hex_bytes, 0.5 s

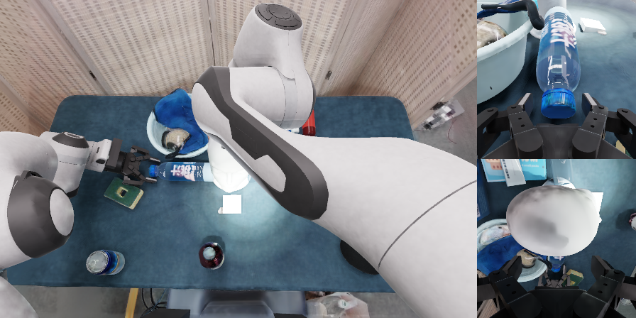R -27 558 325, -26 97 0, 4 1 -100, 85. L -287 838 322, 84 55 -4, -5 -1 -100, 62. Camera 865, 1 92 40, 100 -1 0

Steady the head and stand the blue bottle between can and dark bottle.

8078017FA80580880C0007FB802807800800800454
